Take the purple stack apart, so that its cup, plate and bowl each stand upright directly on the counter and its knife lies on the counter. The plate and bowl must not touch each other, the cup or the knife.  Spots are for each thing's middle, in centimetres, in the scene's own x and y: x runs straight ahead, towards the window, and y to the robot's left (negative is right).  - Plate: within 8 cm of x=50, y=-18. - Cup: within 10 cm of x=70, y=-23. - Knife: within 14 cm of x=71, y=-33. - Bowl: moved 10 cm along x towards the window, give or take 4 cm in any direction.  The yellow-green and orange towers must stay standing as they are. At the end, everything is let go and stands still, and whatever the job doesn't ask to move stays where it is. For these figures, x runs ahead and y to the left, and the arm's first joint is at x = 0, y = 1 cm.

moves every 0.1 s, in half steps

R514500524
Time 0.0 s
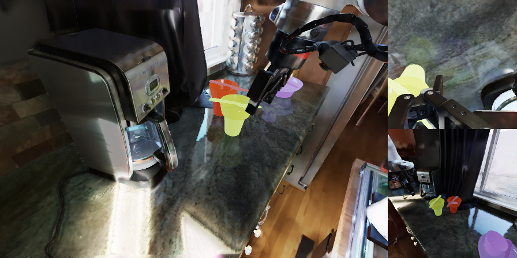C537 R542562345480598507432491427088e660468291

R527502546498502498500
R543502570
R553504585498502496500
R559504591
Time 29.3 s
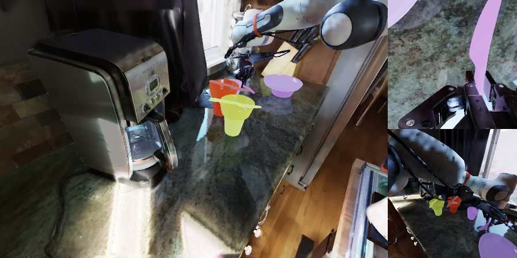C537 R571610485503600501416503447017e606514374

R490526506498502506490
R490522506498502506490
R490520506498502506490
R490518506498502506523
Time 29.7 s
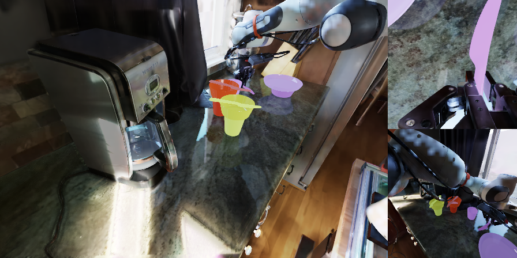C537 R571611485503600501415503447017e606515374

R490518506498500506523
R490516506498500506523
R492512506500500504515
R494506504500500502506
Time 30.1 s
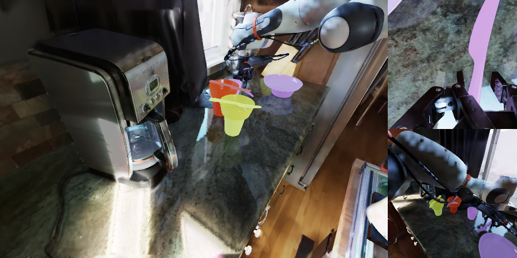C537 R570613485501600500415501447040e607516375

R496500502
hold
hold
R502498496
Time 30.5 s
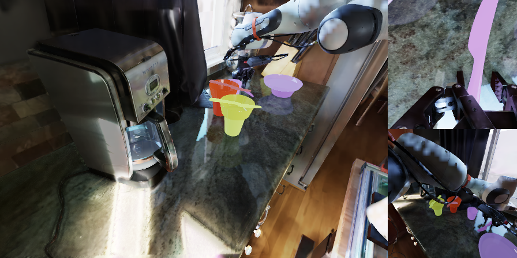C537 R569613486500600501415501447040e607517375

R502500496
R502500496
R502500496
R502500496
R502500496
R502500496
R502500496
R502500496
R502500496
R502500496
hold
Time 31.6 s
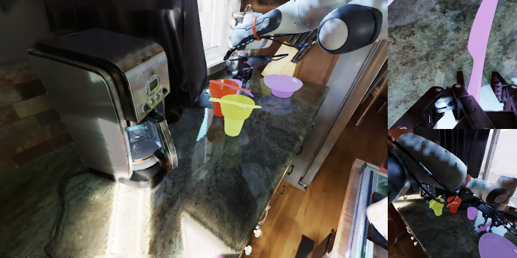C537 R569613486500600500415500447040e606516375

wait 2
R504474496504496496500
R504448494508492492500
R508406490514484486500
R512372484520480480500
R524356466524474476500
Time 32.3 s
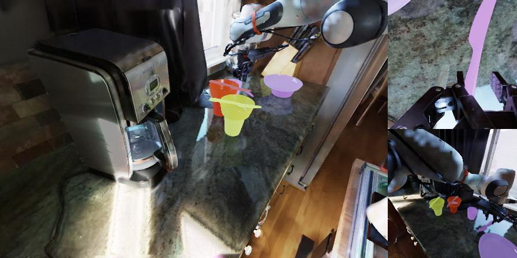C537 R569602486507600507419509442040e605510371

R533354450528472474500
R549390431526472474500
R561426413524474478500
R563458409520476482500
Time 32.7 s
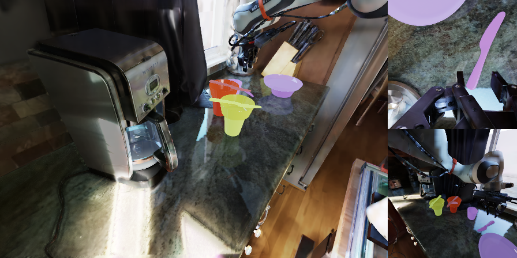C537 R574584481519596520430528435040e605494359

R567484401520478484500
R567496399518480486500
R565502395520482488500
R559502393520482490500
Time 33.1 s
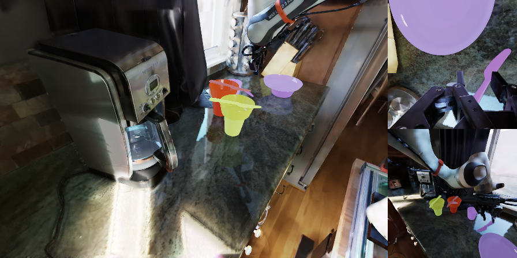C537 R585584470527591530440540431040e610482347

R555500393520482492500
R551500395518482494500
R531496420514486500500
R525496426512486502500
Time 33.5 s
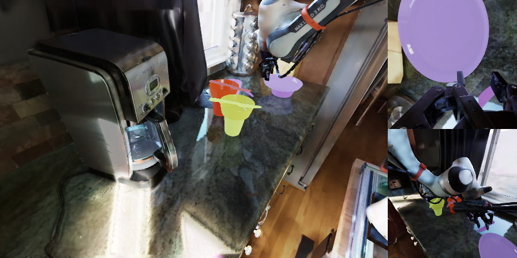C537 R594585459531587538449549430040e617474338

R521492436514486502500
R519492442514488500500
R515494446512488502500
R507492452510490504500
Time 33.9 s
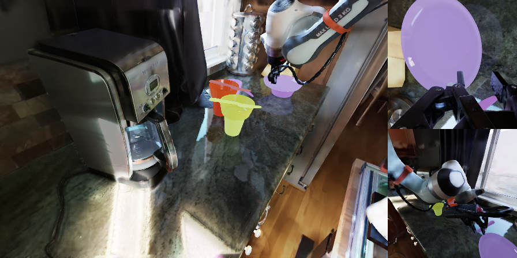C537 R599586452533584543454554429040e623471334

R500490464510492506500
R498490472508492506500
R496490476508492506500
R496490478508492506500
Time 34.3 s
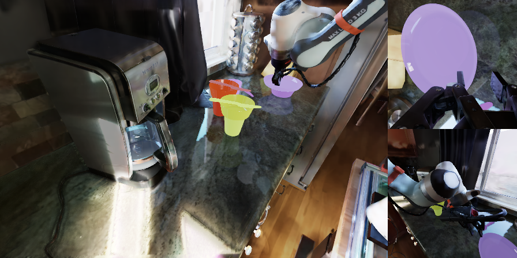C537 R601586448533583545457556429040e626469331

R496492478510492506500
R496492476510494506500
R494492478508494506500
R488490482506494506500
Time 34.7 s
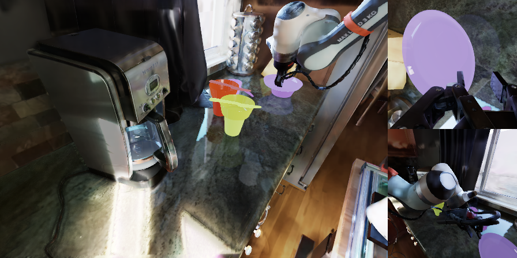C537 R603586446534581547459558430040e629468330

R486488488506494508500
R484488492506496508500
R484488494506496508500
R484490494506496508500
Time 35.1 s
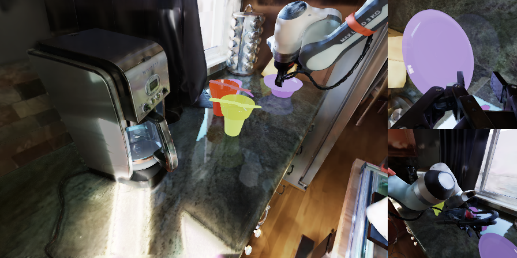C537 R603586446532581548459558430040e630468329

R488492494504496506500
R494494494
R498496496
hold
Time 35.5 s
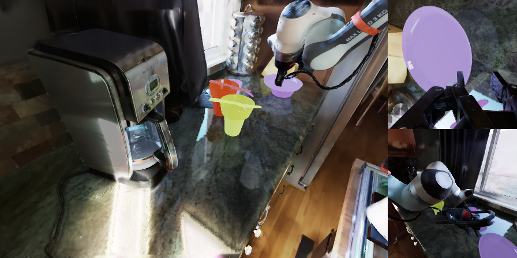C537 R601585445530581550458558430040e631467328

hold
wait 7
R506518516
R512534526
R516548536
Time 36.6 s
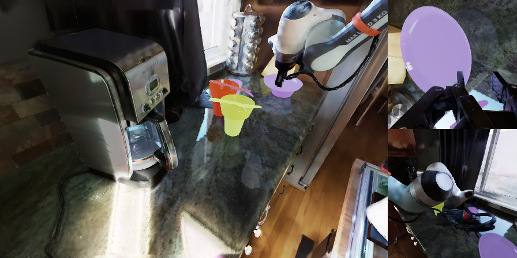C537 R602587445529582550458558430040e631468329

R518554544
R519554548
R517550550
R515544546
